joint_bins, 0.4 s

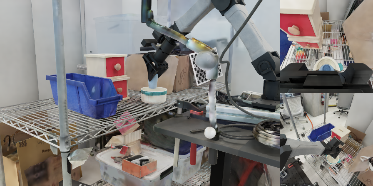R joints -7 127 91 -12 -6 -8, 538 -52 109, 67 3 -74, 6 -100 1, 45. Camera -223 885 283, 66 -73 -20, -74 -67 0

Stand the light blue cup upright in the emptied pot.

128 136 120 141 129 129 60
